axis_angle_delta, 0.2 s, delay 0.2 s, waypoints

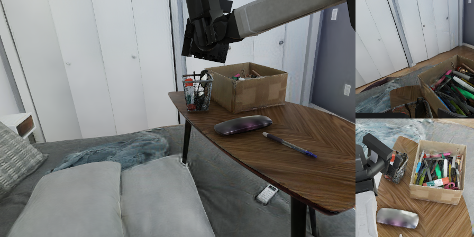R 638 169 180, 90 -41 -17, -44 -87 -22, 74. Camera -58 474 304, 88 -26 -39, -31 -95 -6

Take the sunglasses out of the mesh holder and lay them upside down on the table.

position: 1.4 -0.5 -2.8; rotation: -0.61 0.78 0.15 2.8; gripper: 7.4
